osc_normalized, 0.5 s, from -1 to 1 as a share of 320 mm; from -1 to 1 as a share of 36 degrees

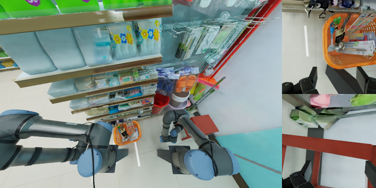R 363 -607 415, 51 -79 -34, 14 -32 94, 84. L 183 512 554, 14 -29 -95, 22 -92 32, 64. Camera 67 11 1597, 56 2 -83, 1 -100 -1

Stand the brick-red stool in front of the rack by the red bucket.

[-0.157, -0.067, 0.095, -0.303, -0.120, -0.074, -0.93, 0.009, -0.049, -0.454, 0.012, 0.179, -0.040, -0.46]
